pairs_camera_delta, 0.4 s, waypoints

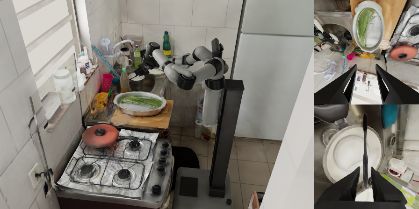R -161 -265 2430, -55 45 71, -59 -81 5, 29. L -71 -235 1754, -28 60 75, -14 75 -65, 47. Camera 1203, 0 -83 -56

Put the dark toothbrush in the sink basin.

R: position x=+5 y=-8 z=-10 rotation rx=+0.0 ry=-0.1 rz=-0.1 grip=+1 | L: position x=+0 y=+0 z=+0 grip=+1
